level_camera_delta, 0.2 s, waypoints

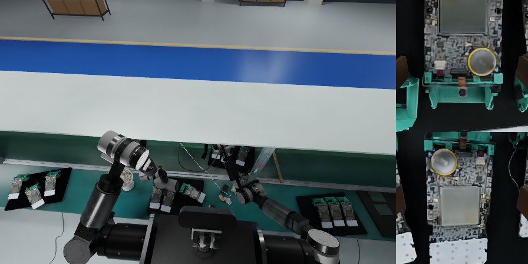R 229 1097 709, 40 82 42, 88 -21 -43, 74. L -181 1105 388, 1 100 -2, -97 2 24, 74. Camera 1195, 1 78 63, 100 -1 0

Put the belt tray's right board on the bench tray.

R500500500500500500500 L491456503501500500500
